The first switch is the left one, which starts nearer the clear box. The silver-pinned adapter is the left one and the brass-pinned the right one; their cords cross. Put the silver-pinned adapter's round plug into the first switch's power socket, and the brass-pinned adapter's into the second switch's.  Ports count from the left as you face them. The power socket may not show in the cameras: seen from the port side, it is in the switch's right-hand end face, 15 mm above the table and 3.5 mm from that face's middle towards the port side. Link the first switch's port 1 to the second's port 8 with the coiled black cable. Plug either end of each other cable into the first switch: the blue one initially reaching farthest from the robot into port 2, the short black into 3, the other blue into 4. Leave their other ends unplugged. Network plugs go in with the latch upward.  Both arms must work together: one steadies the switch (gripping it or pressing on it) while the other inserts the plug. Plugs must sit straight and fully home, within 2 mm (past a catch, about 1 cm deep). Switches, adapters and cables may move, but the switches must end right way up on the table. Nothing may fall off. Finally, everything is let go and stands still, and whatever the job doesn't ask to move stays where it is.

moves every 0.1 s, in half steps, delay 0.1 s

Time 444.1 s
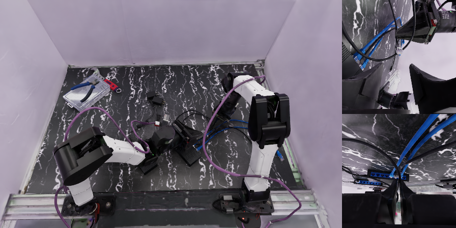C557 R547697358474593476577506437005 L529687344572536560527407523049

L498502497
L498502497
L498502497
L498502497
L498502497
L500502496
L498502497
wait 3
R505496504505500497496 L499502498
R507492507507500493496 L499502498
R516482514517500482496
R523476521524500473496
R532470529530500465496
R533468534534500460496
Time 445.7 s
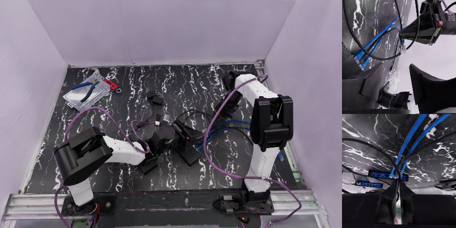C557 R549694359479596483577505437005 L529687344572536560527407523049

R535470537536498456496
R538472538537500453496
R540468541539500452496
R541464543539502452496
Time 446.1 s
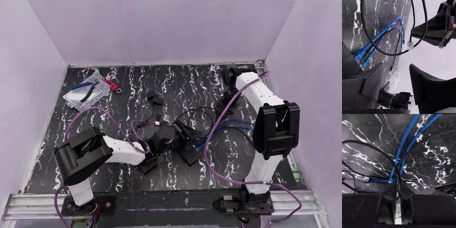C557 R553687362497600498578501438005 L529687344572536560528407523049

R540458541539502452496
R541452543540502451496
R541446543542502450496
R540442546544502449496
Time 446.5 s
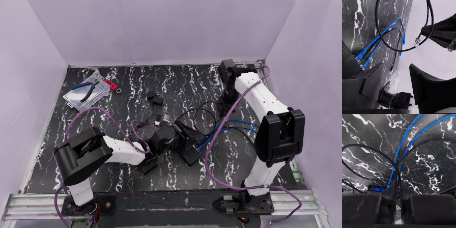C557 R557681365517598514579495438005 L529687344572536560528407523049

R540440546542502450496
R540442546541502453496
R535452542536504459496
R531462538531504466496
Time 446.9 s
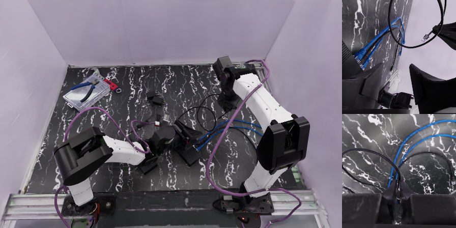C557 R561673368534589530578491438004 L529687344572536560528407523049

R522476531523504476496
R515488528515504483496
R512494523511502488496
R507498522510502489496
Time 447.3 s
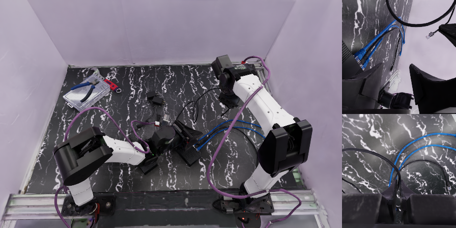C557 R563669370542584536577489437004 L529687344572536560528407523049

R506498520508502490496
R506498520508502490496
R504500518507502493496
R502502515506502494496
